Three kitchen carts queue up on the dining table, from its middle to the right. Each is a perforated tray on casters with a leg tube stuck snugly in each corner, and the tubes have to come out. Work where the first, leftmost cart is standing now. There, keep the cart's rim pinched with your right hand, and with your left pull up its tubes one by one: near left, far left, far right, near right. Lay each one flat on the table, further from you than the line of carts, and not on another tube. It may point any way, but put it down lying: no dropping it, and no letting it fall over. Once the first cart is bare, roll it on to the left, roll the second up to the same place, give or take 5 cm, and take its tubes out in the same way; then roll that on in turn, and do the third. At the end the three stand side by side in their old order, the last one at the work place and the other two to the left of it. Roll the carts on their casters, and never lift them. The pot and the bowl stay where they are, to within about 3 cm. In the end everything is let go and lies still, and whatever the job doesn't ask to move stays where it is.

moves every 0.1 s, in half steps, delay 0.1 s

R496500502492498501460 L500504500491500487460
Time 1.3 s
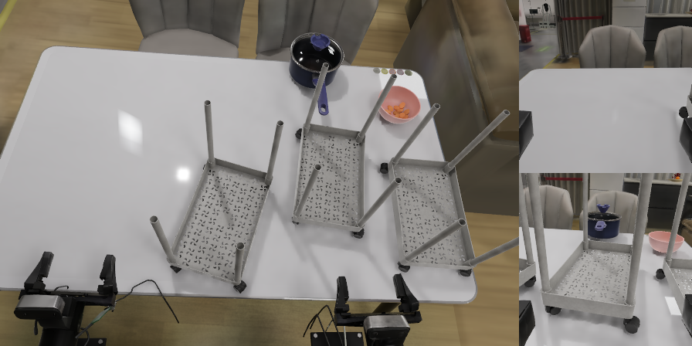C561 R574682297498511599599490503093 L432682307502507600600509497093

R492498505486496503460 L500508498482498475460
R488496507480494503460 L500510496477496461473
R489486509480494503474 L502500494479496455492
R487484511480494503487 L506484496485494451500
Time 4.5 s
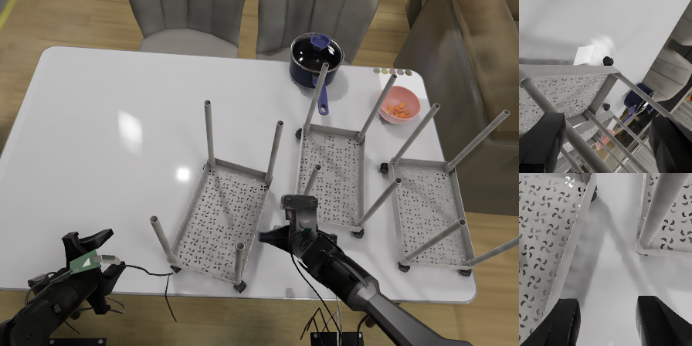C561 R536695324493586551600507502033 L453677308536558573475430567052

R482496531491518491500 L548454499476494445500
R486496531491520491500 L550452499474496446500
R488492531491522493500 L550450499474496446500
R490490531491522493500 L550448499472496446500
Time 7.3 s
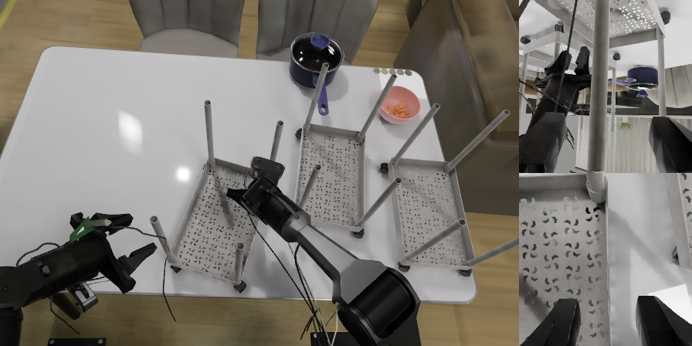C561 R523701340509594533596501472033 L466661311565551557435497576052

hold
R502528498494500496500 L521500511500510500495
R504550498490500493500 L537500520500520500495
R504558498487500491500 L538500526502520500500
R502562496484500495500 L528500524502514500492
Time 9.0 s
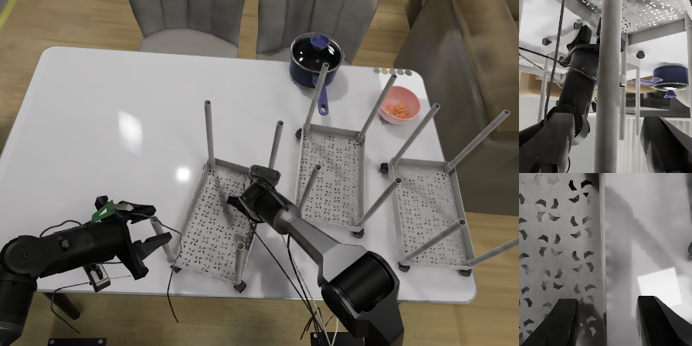C561 R524716340511597522596495473025 L474661316573551546447498585033

R498516494496500500483 L500500500500500500476
R499516492 L500502500500500500487
R499516492 L500502500498500500488
R499516492 L500502500498500500488
R499514492
R500514494
R500512494
R500512494
R500512494
R500512494
R500512494
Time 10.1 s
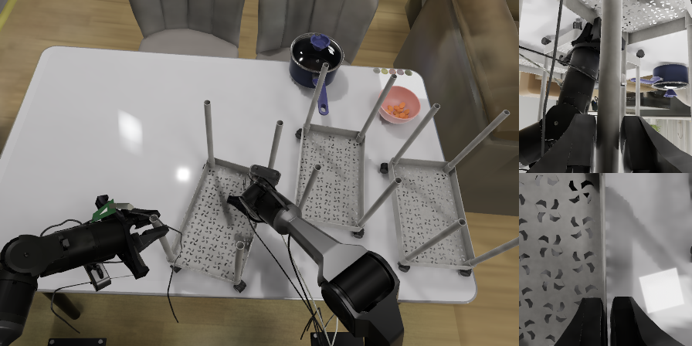C561 R524716340510597523596496473003 L475661316573551546447498585014

R500512494
R500512494
R500512494
R500512494
R500512494
R502512494
R502512494 L500492498
R502512494 L500484498
R502512494 L500472498
R503512492 L502462496
R505512492 L502458494
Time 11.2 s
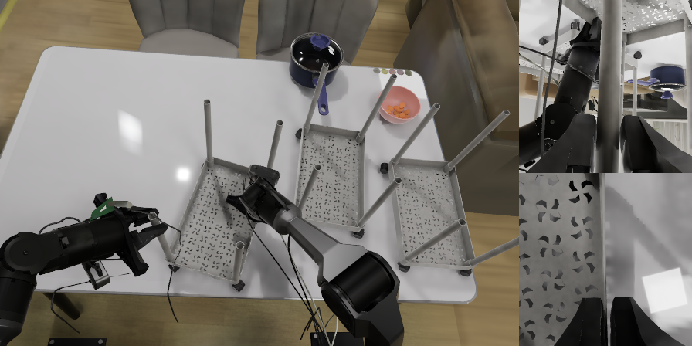C561 R523716340509597523596498473002 L474659317572552547446499584014

R507512491 L502460494
R507512491 L502474496
R505512492 L498486500
R507510491 L496494502506500502490
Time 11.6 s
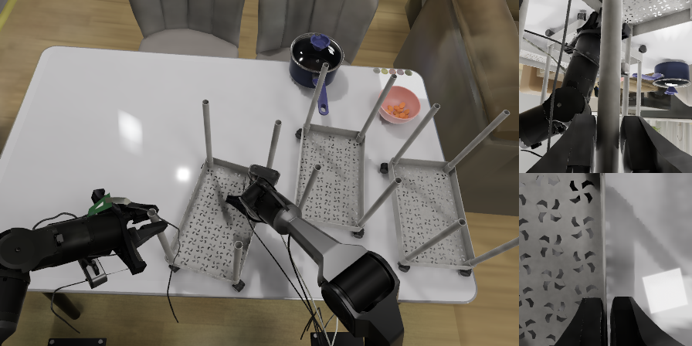C561 R523716340509597523596498473002 L475654316573552545447501585014

R507510491 L498496502506502502490
R506510494 L498494500506502502490
R506510494 L498496500506502502490
R506510494 L498496500
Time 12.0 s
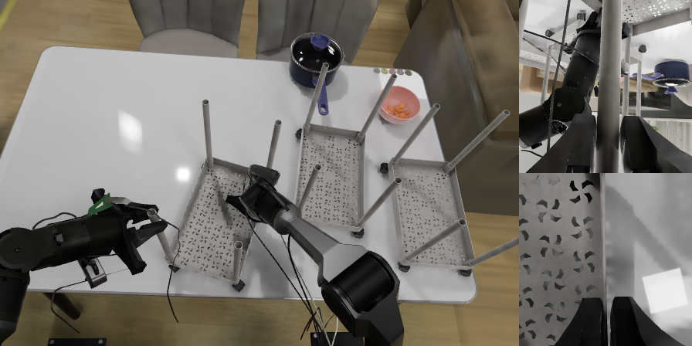C561 R523716340509597523596498473002 L475654315573552545447500585014

R506510494 L498496500
R506510494 L500496500
R506510494 L500496500
R506510494
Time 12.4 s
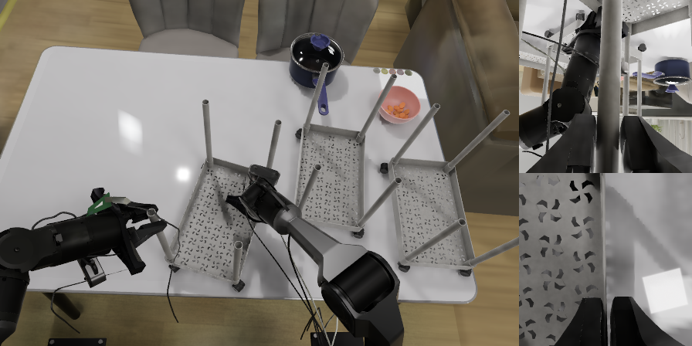C561 R523716340509597523596498473002 L475654316573551545448499585014

R506510494
R506510494
R506510494 L491490513509502509490
R506510494 L482482525519506521490
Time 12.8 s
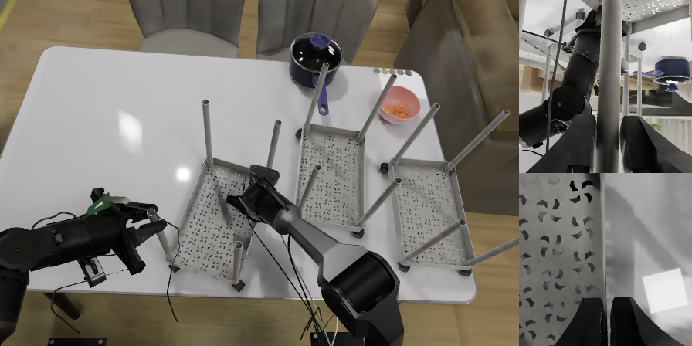C561 R523716340509597523596498473002 L475653316573551546448498585014

R506510494 L471486544526510530490
R506510494 L462500559527512538490
R506510494 L453512571527512542490
R506510494 L447516576527514542490
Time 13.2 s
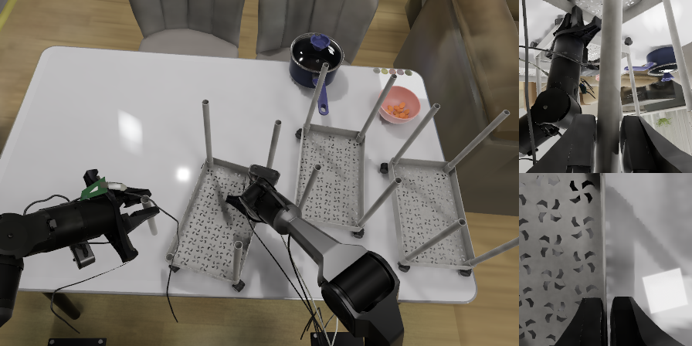C561 R523716340509597523596498473002 L471651322568554549455479587014

R506510494 L460514557518510531490
R506510494 L458514557518510531490
R506510494 L454516561518510533490
R506510494 L455514555518510531490
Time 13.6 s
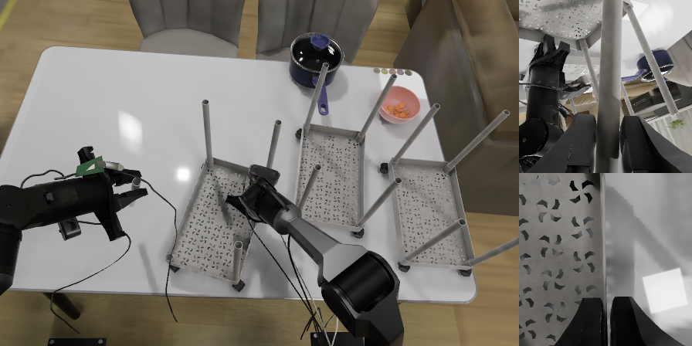C561 R523716340509597523596498473002 L465653331563560550466463587013

R506510494 L452516559518510533490
R506510494 L446516566518512535490
R506510494 L448514562518510533490
R506510494 L444516562520512533490
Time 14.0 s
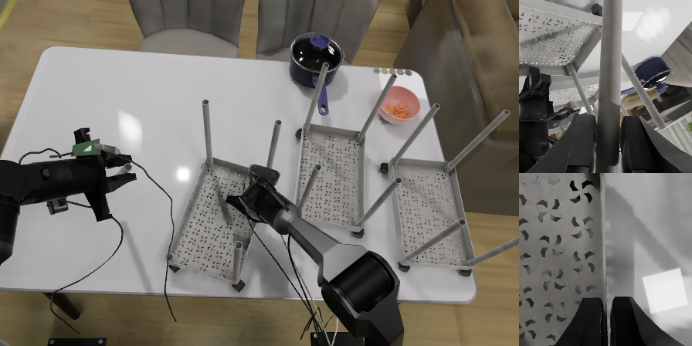C561 R523716340509597523596498473002 L458656341557565550479452585013

R506510494 L440516564520512535490
R506510494 L442512562520512535490
R506510494 L440514562520512537490
R506510494 L436514562521514539490
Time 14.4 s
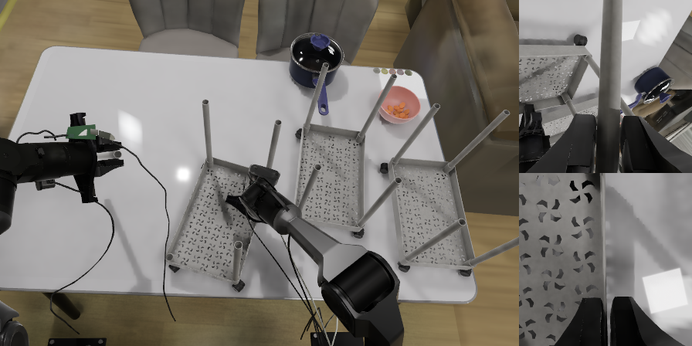C561 R523716340509597523596498473002 L451661350552569550493445583013

R506510494 L440510558520512537490
R506510494 L436510558520514537490
R506510494 L434510558521514539490
R506510494 L437508552520514537490
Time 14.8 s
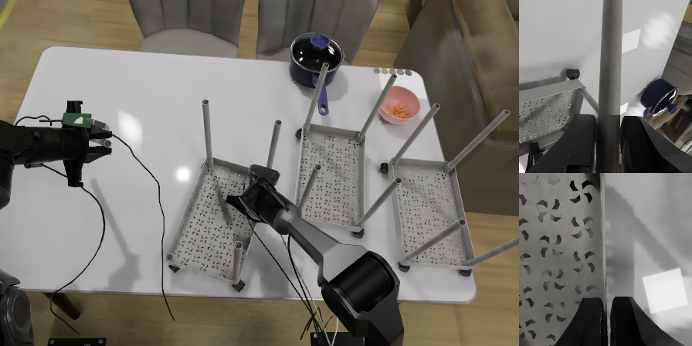C561 R523716340509597523596498473002 L442666359547573550509439579013

R506510494 L433508552521514539490
R506510494 L429506555521516541490
R506510494 L433502548521514539490
R506510494 L431502549521516541490
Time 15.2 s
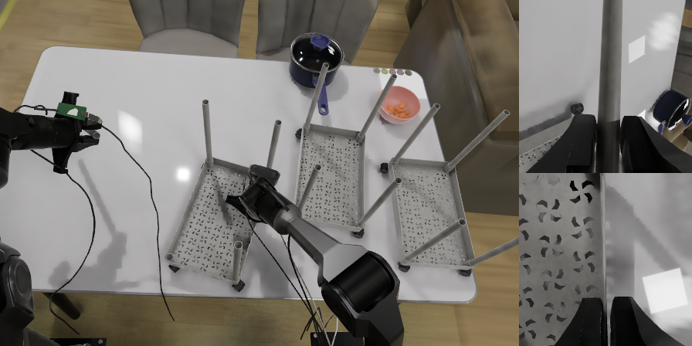C561 R523716340509597523596498473002 L433672368541576550526437573013

R506510494 L429502549521518543490
R506510494 L433498544521516539490
R506510494 L429498543521516541490
R506510494 L425496545521518543490
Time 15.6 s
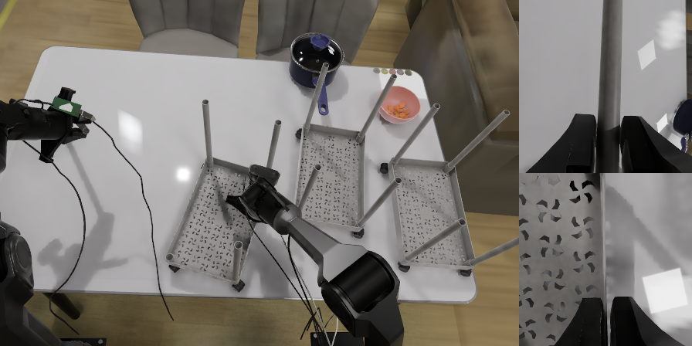C561 R523716340509597523596498473002 L424678376535579550542439567013

R506510494 L432490540521518541490
R506510494 L428490539521518543490
R506510494 L424490541521520547490
R506510494 L430484535521518543490
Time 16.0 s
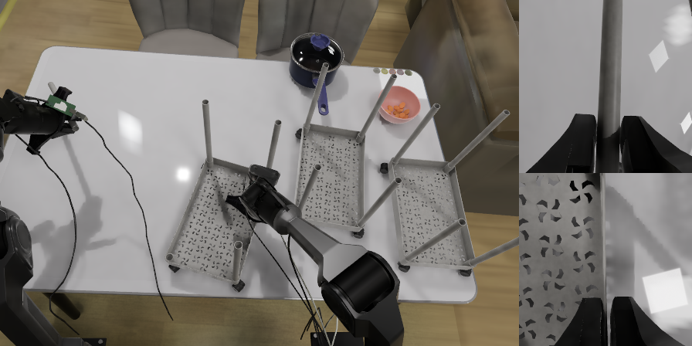C561 R523716340509597523596498473002 L415685382530581550558443558013

R506510494 L426484535521518545490
R506510494 L422484537521520547490
R506510494 L430476533521518543490
R506510494 L426476533521518545490
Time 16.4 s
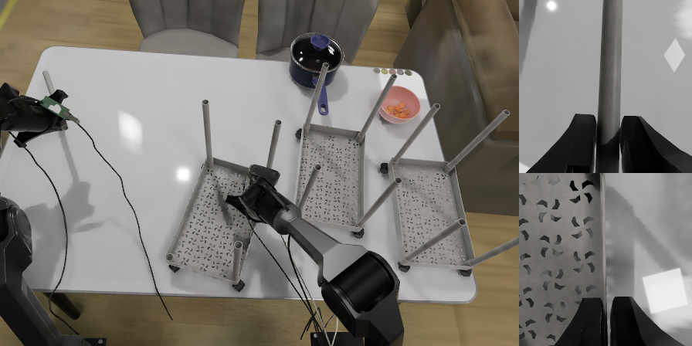C561 R523716340509597523596498473002 L405692388524583551572450548013

R506510494 L422476535521520549490
R506510494 L432466530521518545490
R506510494 L428468531519520547490
R506510494 L420468533519522549490
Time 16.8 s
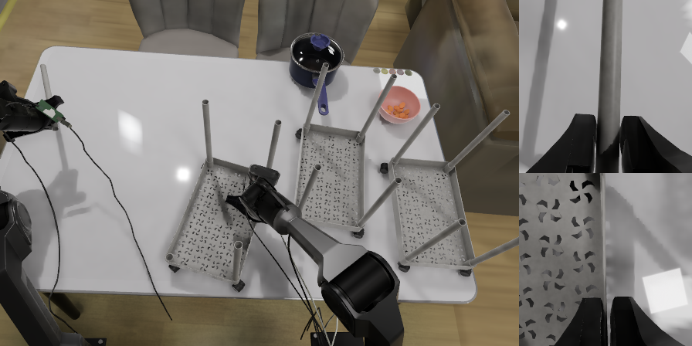C561 R523716340509597523596498473002 L396700392518584551584460537013

R506510494 L432458526519518545490
R506510494 L427460525519520547490
R506510494 L426460527519522551490
R506510494 L435450524519518545490
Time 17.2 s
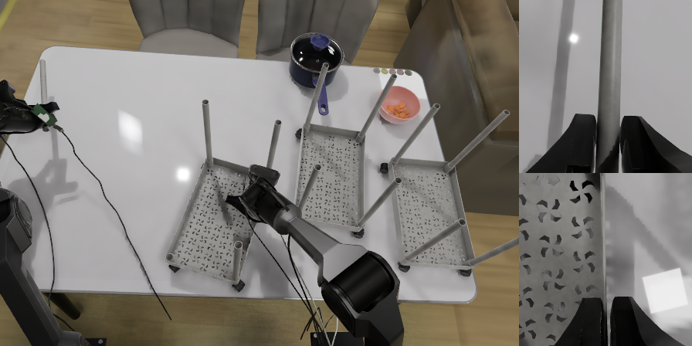C561 R523716340509597523596498473002 L387706397512585552593471525013

R506510494 L437446522519516545490
R506510494 L439440522519516545490
R506510494 L439436522521516545490
R506510494 L447430519519512539490
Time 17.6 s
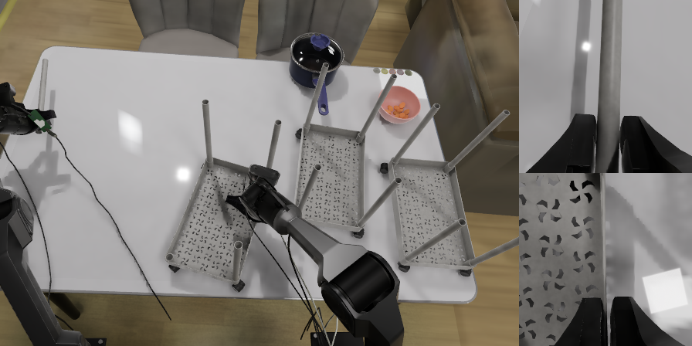C561 R523716340509597523596498473002 L380713399508585552598483513013

R506510494 L449424519518510537490
R506510494 L455420517518508537490
R506510494 L459420513516508535490
R506510494 L461420513516508533490
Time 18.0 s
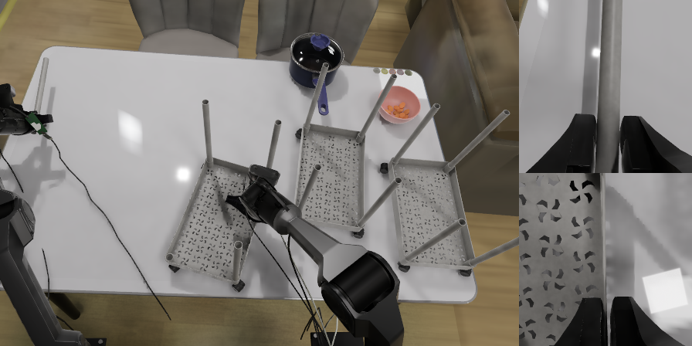C561 R523716340509597523596498473002 L375715401504584553599491506013

R506510494 L459418515518506533490
R506510494 L459416513518506533490
R506510494 L459414513518506533490
R506510494 L463408514518504529490
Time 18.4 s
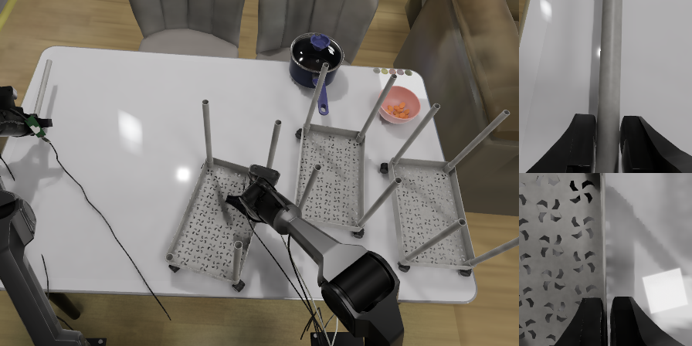C561 R523716340509597523596498473002 L373718401502585553600497501013

R506510494 L467404514518500527490
R506510494 L473404510518500523490
R506510494 L476406508515500521490
R506510494 L476404508515498521490
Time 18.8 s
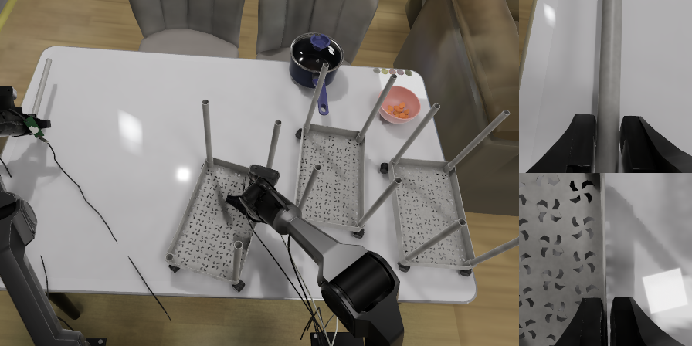C561 R523716340509597523596498473002 L371718402501584554600500499013

R506510494 L476404508517498521490
R506510494 L480410507515498519490
R506510494 L487426509515500515490
R506510494 L490454507509500509490
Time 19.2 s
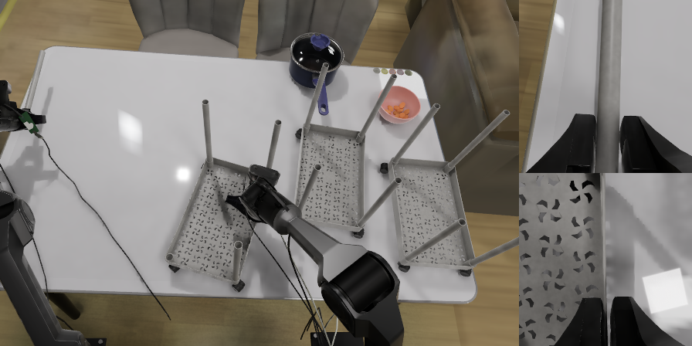C561 R523716340509597523596498473002 L369711403495582557600506499013

R506510494 L496478504504500504490
R506510494 L498494500
R506510494
R506510494 L502504498
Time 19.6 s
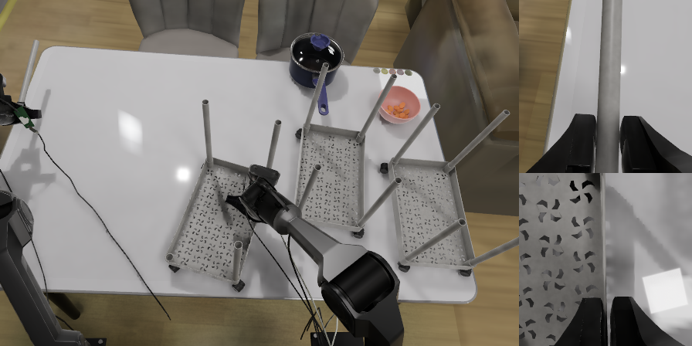C561 R523716340509597523596498473002 L368706404493580560600510499013

R506510494
R506510494
R506510494
R506510494
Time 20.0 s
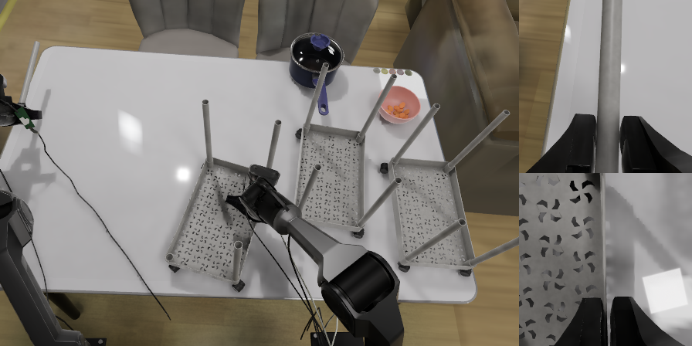C561 R523716340509597523596498473002 L368707403493580560600509499013

R506510494
R506510494 L500528500496500498490
R506510494 L500556498492498495490
R506510494 L502582494488498493490
R506510494 L501602492485498491490
R506510494 L501600492485500491490
R506510494 L504588494488500493490
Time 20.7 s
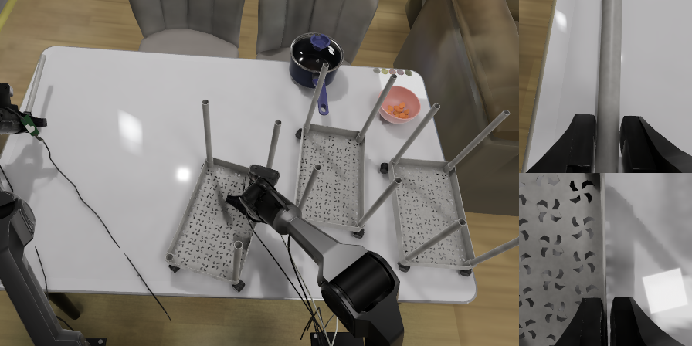C561 R523716340509597523596498473002 L368717402495584555600506499013

R506510494 L504574494490500495490
R506510494 L504550496492500497490
R506510494 L502536496
R506510494 L502524498
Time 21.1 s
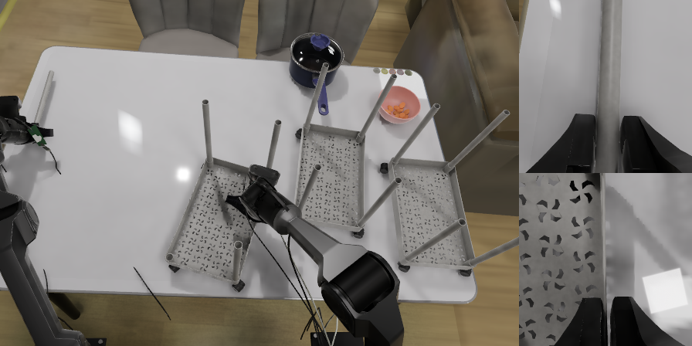C561 R523716340509597523596498473002 L369727400498586550600503499013

R506510494 L502516498
R506510494 L502514500498502498514
R506510494 L502514498498502498509
R506510494 L504514498498502498505
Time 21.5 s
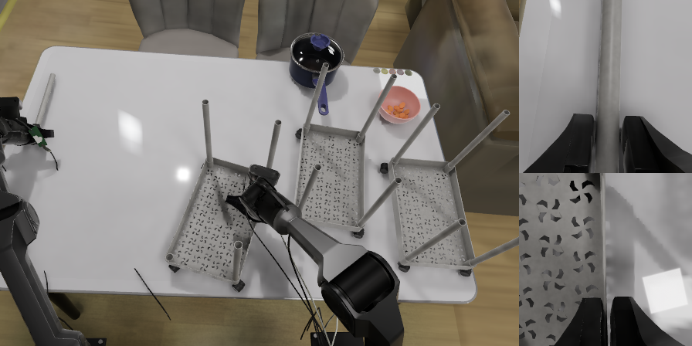C561 R523716340509597523596498473002 L369728401498586550600503500019

R506510494 L504514496
R506510494 L504512496
R506510494 L504510498
R506510494 L504500496500500498500
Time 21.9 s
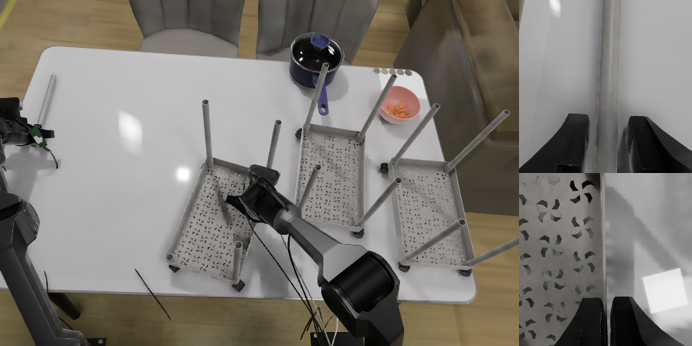C561 R523716340509597523596498473002 L369729400498587550600503499022

R506510494 L502488494502500500500
R506510494 L501474486508500499500
R506510494 L501458482514500501500
R506510494 L509448479515490491500
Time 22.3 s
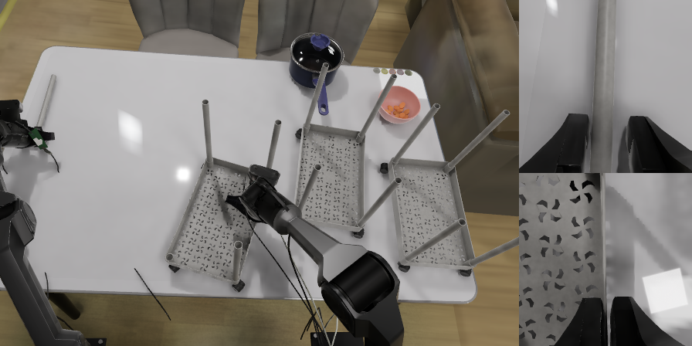C561 R523716340509597523596498473002 L370729398500587550600501499022

R506510494 L519442481515482481500
R506510494 L537444480510474469511
R506510494 L549452477504472464511
R506510494 L561456476497470460517
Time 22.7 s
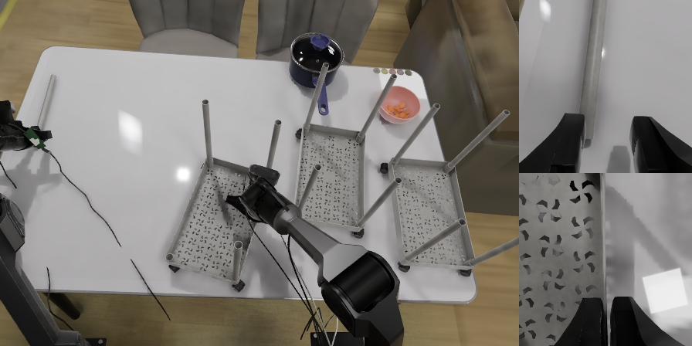C561 R523716340509597523596498473002 L374721394504584555599490508029

R506510494 L569460478495470458512
R506510494 L583464477491472456513
R506510494 L595466478487474455508
R506510494 L571480483488484467500
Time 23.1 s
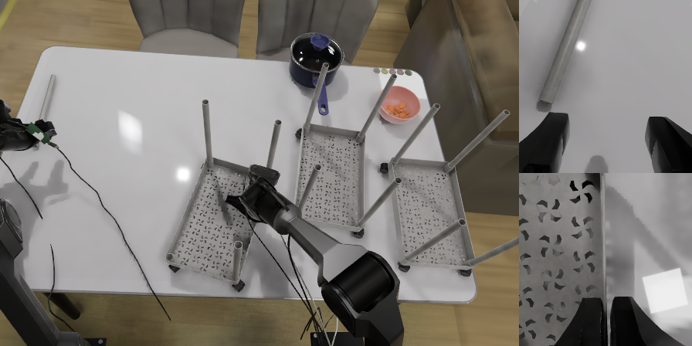C561 R523716340509597523596498473002 L383714390511583554592471526048

R506510494 L571480483486486467500
R506510494 L579480481484484465500
R506510494 L569486483486486469500
R506510494 L577484483486486469500
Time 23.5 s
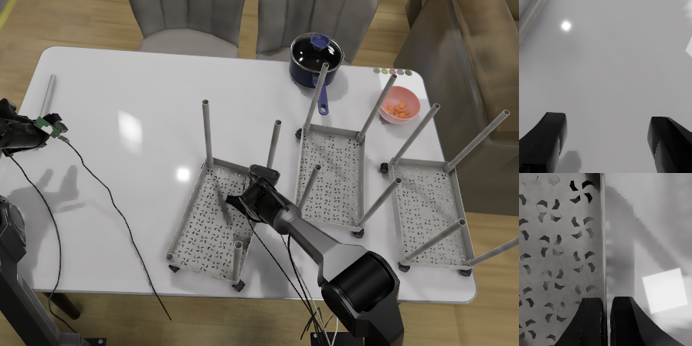C561 R523716340509597523596498473002 L394709388518584551583459538050

R506510494 L583482483484484465500
R506510494 L573486483484486469500
R506510494 L579484483482486467500
R506510494 L585482480480484465500
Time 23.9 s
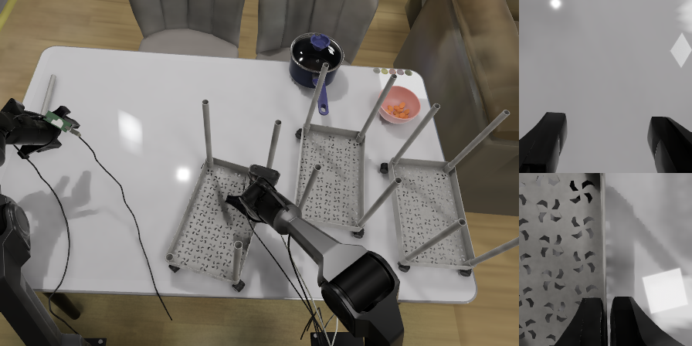C561 R523716340509597523596498473002 L404704386525584549572450549050

R506510494 L577488481482486469500
R506510494 L583484481482486467500
R506510494 L587482480480484465500
R506510494 L577488481480486469500
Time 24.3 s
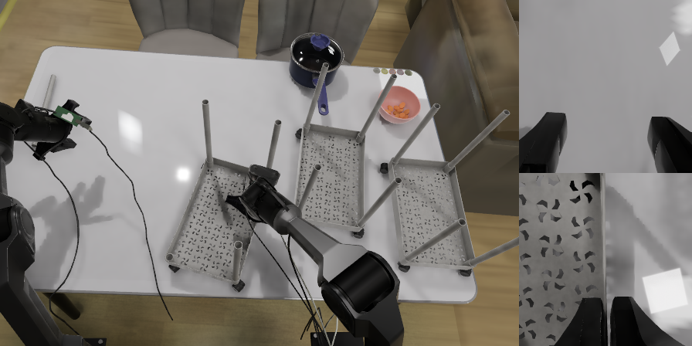C561 R523716340509597523596498473002 L414699385532583546559444559050

R506510494 L583486481480486467500
R506510494 L589484478478484463500
R506510494 L579488481480488467500
R506510494 L583486479478486465500
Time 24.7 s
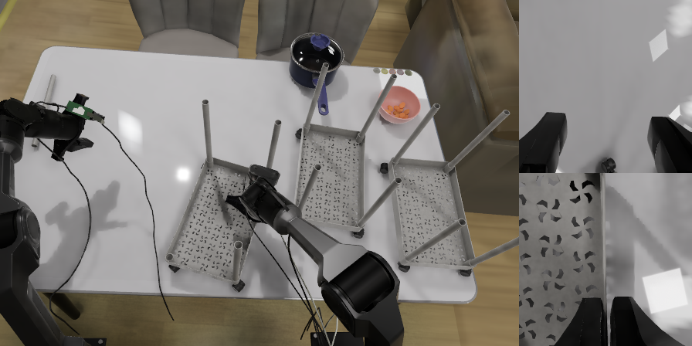C561 R523716340509597523596498473002 L426694384540581544543441568050

R506510494 L587484478476486464500
R506510494 L579488479478488467500
R506510494 L583484479478488465500
R506510494 L589482476476486464500
